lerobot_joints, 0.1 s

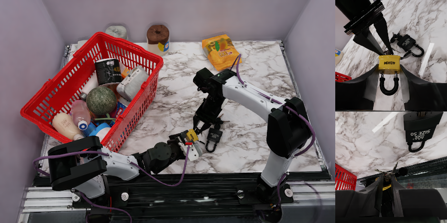R joints 33 104 82 -69 -13 68, 226 -69 101, -15 18 -97, -58 -82 -6, 17. L joints -72 86 20 56 -19 26, 188 -32 105, 60 -78 -17, -74 -46 -48, 44. Camera -162 56 938, 49 -1 -87, -2 -100 0
{"right_j1.pos": 33.0, "right_j2.pos": 103.6, "right_j3.pos": 81.8, "right_j4.pos": -68.7, "right_j5.pos": -12.8, "right_j6.pos": 68.1, "right_grip.pos": 17, "left_j1.pos": -71.6, "left_j2.pos": 86.0, "left_j3.pos": 20.0, "left_j4.pos": 56.0, "left_j5.pos": -18.7, "left_j6.pos": 26.5, "left_grip.pos": 42}

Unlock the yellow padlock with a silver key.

{"right_j1.pos": 34.3, "right_j2.pos": 110.8, "right_j3.pos": 90.1, "right_j4.pos": -79.8, "right_j5.pos": -13.3, "right_j6.pos": 68.9, "right_grip.pos": 0, "left_j1.pos": -71.8, "left_j2.pos": 86.0, "left_j3.pos": 20.3, "left_j4.pos": 55.8, "left_j5.pos": -17.5, "left_j6.pos": 26.7, "left_grip.pos": 0}
